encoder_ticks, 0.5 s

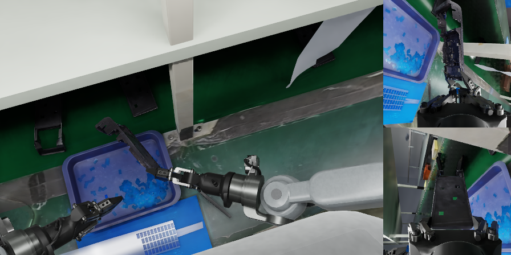R joints -25 25 -69 119 126 18 -15, 323 14 164, 50 81 -30, -4 -33 -94, 77. L joints -5 2 78 -130 -143 20 -3, 273 104 242, 29 -79 -54, 31 -46 83, 6. Camera 117 -10 1092, 30 -9 -95, -30 -95 0
1766,2332,1259,3401,3487,2247,1882,77,1993,2067,2930,568,419,2273,2018,6

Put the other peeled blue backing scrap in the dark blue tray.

1971,2583,1246,3316,3255,2221,2399,55,1929,1885,2884,688,410,2366,1698,4
